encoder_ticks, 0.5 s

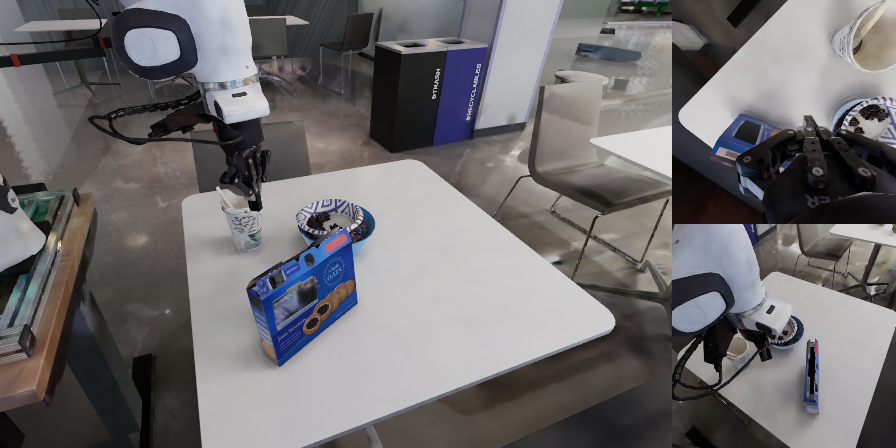R joints -18 3 -2 -141 -5 149 22, 469 -181 196, 6 -7 -100, 64 77 -1, 0. Camera 401 -761 553, 29 76 -57, 94 -35 1
1842,2081,2020,445,1993,3749,2303,0

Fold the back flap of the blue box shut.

1810,2110,1975,506,1971,3735,2396,0
